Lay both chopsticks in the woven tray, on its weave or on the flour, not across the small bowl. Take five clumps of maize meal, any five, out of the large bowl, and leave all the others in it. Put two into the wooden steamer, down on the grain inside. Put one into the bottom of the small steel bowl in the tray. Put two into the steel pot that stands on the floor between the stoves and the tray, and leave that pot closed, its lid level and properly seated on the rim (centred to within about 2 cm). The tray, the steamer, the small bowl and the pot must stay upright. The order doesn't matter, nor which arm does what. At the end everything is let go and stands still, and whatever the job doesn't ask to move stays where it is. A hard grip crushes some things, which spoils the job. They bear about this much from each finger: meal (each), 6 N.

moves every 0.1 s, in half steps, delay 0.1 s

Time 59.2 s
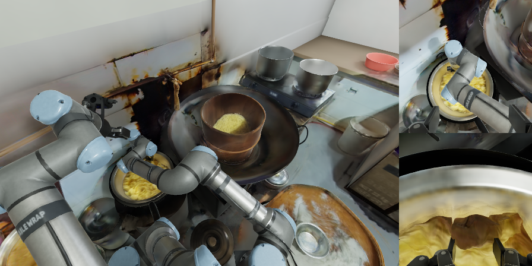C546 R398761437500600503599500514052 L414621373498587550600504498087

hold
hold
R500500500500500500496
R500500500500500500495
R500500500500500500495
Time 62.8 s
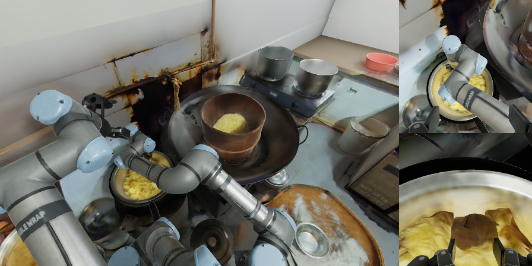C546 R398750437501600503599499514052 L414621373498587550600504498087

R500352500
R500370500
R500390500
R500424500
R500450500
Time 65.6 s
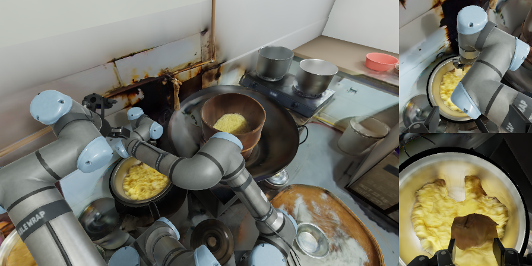C546 R420715417492600495599508509052 L414621373498587550600504498087

R676530346483512517500 L500530518496496500500
R676530346483512517500 L499564538490492497500
R676530346483514517500 L497590556486490497500
R676530346483514517500 L496626576480486496500
R676530346483514515500 L494652592476484496500
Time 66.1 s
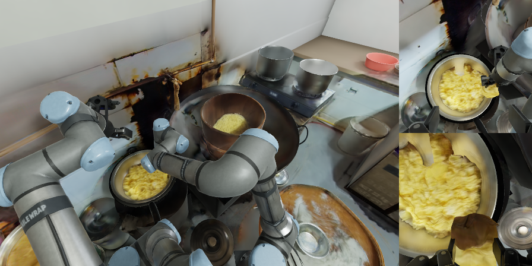C546 R444718396484598488599516502052 L414629378497589546600503501087

R679530353483512515500 L495670604474482494500
R681530357485512513500 L495682610472480494500
R686530365487510511500 L496688614472478494500
R691532372487510509500 L496692616470478493500
R697532382489508507500 L496694616470478493500
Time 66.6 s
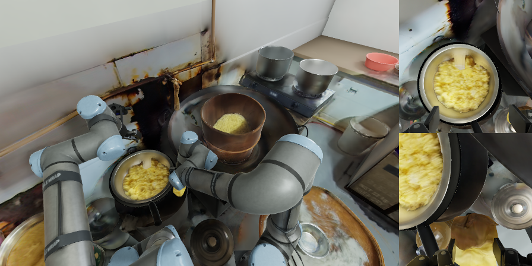C546 R471723375477595481597523494052 L412655394496594533599500511087

R702534391492508505500 L496696616470478493500
R707534401492506503500 L496696616470478493500
R710536409494506499500 L494696616470478495500
R714536418496504498500 L494692616472478496500
R717536424 L494692616472478496500
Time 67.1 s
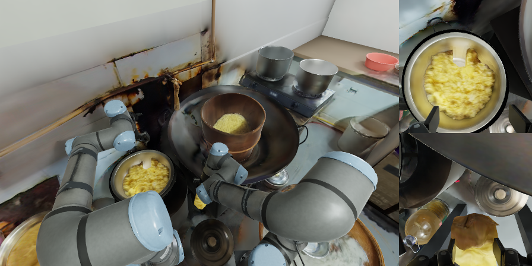C546 R502727360474594478596524490052 L411684411497598518597499523087

R719536430498502496500 L494694616472480496500
R720536434499502494500 L494694614472480494500
R720536436499502494500 L495698610476484496476
R720538438499502492500 L495702604480486496476
R722540442497502492500 L494702592486490499476
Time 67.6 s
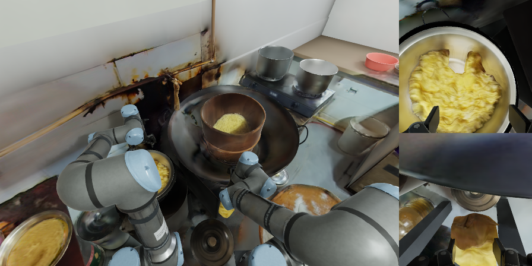C546 R535733350476595478597522488052 L410713428498600504595501532087

R721544444497502492500 L495704580490494499490
R723548453495502492500 L495688556494496499492
R722554457495502492500 L497674536
R724558465493502491500 L498642520
R723562475493502491500 L501614510
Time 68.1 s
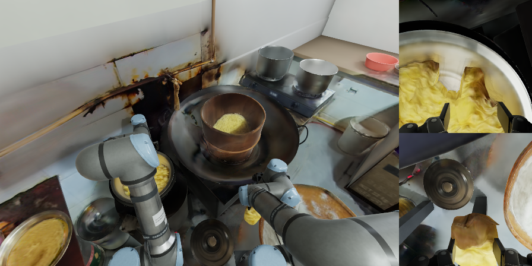C546 R572741343481595477598516487052 L410743438499600499594501535064

R722568483493502491500 L502578502
R722572491491502491500 L502548500
R721576497491502491500 L502528500
R721580501489502491500 L502514500
R720584505489502491500 L500508500
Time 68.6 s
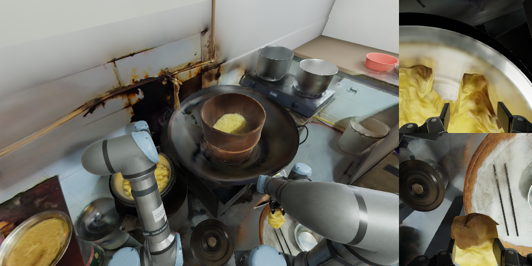C546 R602750342485595473598512485052 L410751439499600499594501535064

R720586507489502491500
R720586507489502491500
R720586507489502491500 L500496500
R716588506489502491500 L500494500
R710592504489502491500 L500494500
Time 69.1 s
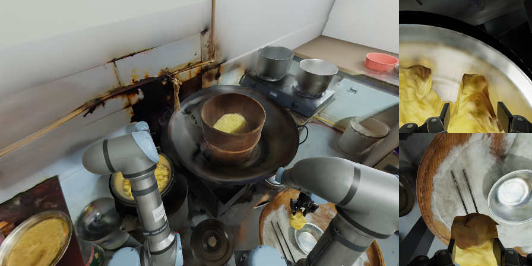C546 R638763344490594468599505484052 L410751439499600499594502535064

R685602496489500491500 L500496500
R662614486491500493500 L500494500
R623634470492500495500 L500496502
R592650458494500496500
R555666444
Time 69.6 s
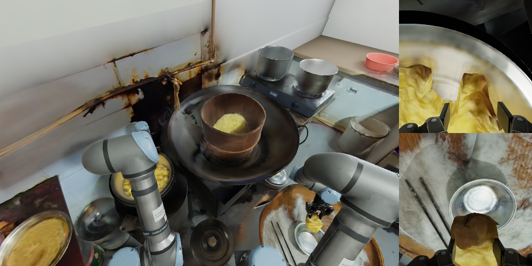C546 R660781342493593464599501483052 L410751438499600499594502535064

R527678436
R509668437
R499654440
R494624449
R494600457
